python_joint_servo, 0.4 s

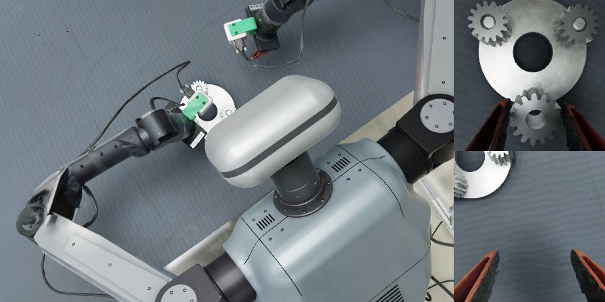R joints 24 130 -57 -20 -65 5, 391 -183 116, 12 32 -94, 94 -34 1, 60. L joints -15 152 -55 34 74 -20, 327 42 65, 7 -33 -94, -98 -22 0, 42. Camera 53 138 1361, 13 -10 -99, -59 -81 0
right.servo_j([0.425, 2.270, -0.987, -0.345, -1.142, 0.095])
right.gripper.move(0.060)
left.servo_j([-0.263, 2.660, -0.962, 0.598, 1.293, -0.342])
left.gripper.move(0.042)

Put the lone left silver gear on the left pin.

right.gripper.move(0.061)
left.servo_j([-0.253, 2.677, -0.971, 0.612, 1.305, -0.358])
left.gripper.move(0.028)
